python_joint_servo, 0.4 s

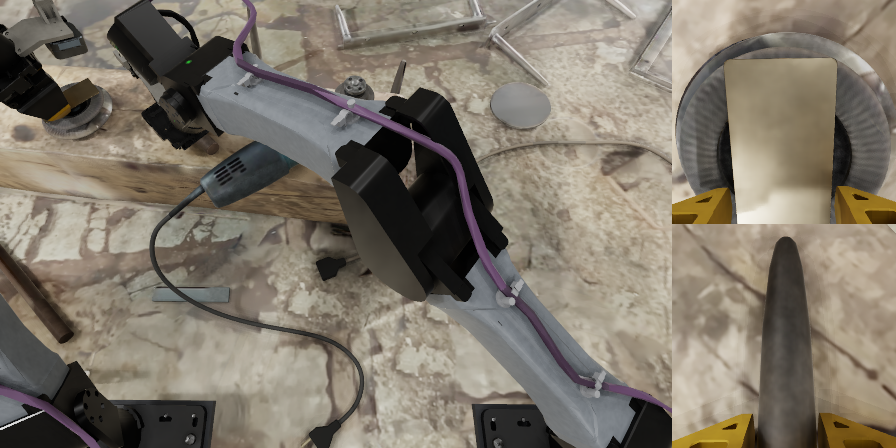R joints 50 154 137 -34 3 3, 427 243 165, 45 46 -77, 72 -70 0, 21. L joints 24 135 122 -74 10 71, 442 428 195, 12 -13 -98, -74 -68 0, 39. Camera 42 0 638, 41 2 -91, 1 -100 -2
right.servo_j([0.878, 2.679, 2.398, -0.600, 0.051, 0.060])
right.gripper.move(0.021)
left.servo_j([0.417, 2.359, 2.136, -1.292, 0.169, 1.242])
left.gripper.move(0.039)

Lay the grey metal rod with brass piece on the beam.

right.servo_j([0.878, 2.692, 2.420, -0.625, 0.048, 0.062])
right.gripper.move(0.038)
left.servo_j([0.417, 2.359, 2.135, -1.292, 0.169, 1.241])
left.gripper.move(0.052)
